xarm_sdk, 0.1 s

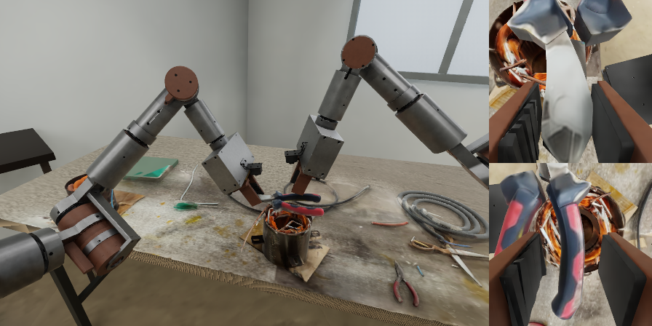R 598 -133 223, 3 26 -96, 99 -12 -1, 33. L 600 -36 189, -15 -55 -82, -97 25 0, 26. Base. Camera 139 1 503, 90 -2 -44, -2 -100 1
right.set_servo_cartesian([597.7, -132.5, 223.2, -179.7, -15.4, 82.8])
right.set_gripper_position(390)
left.set_servo_cartesian([600.1, -35.5, 188.9, 179.7, -34.6, -104.5])
left.set_gripper_position(303)
base.move(0.0, 0.0, 0.0)

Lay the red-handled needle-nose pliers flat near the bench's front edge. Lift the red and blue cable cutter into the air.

right.set_servo_cartesian([597.8, -133.2, 207.4, -179.7, -15.4, 82.8])
right.set_gripper_position(370)
left.set_gripper_position(0)
